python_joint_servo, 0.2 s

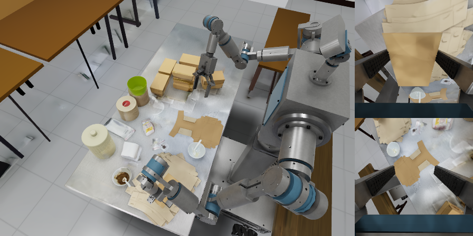R joints 156 -90 -104 -77 49 129 -15, 427 -83 245, -1 40 -92, 84 -49 -22, 92. L joints -111 -80 90 -108 -22 131 -84, 392 465 79, -5 -13 -99, 96 -27 -1, 89. Camera 225 642 1105, 24 -50 -83, -91 -42 0
right.servo_j([2.728, -1.571, -1.808, -1.349, 0.851, 2.250, -0.268])
right.gripper.move(0.092)
left.servo_j([-1.933, -1.396, 1.567, -1.893, -0.383, 2.280, -1.471])
left.gripper.move(0.089)

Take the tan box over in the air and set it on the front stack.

right.gripper.move(0.093)
left.servo_j([-2.032, -1.443, 1.609, -1.937, -0.392, 2.408, -1.542])
left.gripper.move(0.085)
